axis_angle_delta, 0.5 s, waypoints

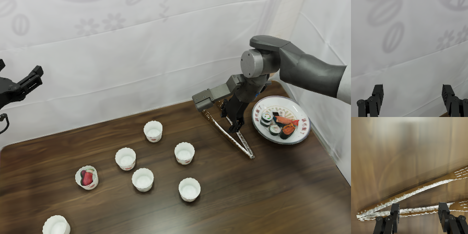R 497 -239 92, 8 12 -99, 100 -6 8, 48. L 574 211 416, 82 -56 -14, -56 -83 0, 72. Camera 123 74 801, 52 -20 -83, -36 -93 0

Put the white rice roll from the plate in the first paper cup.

right position: 0.1 -15.2 0.7; rotation: -0.81 0.57 -0.10 8.4; gripper: 4.7
left rotation: -0.13 -0.61 0.79 0.1
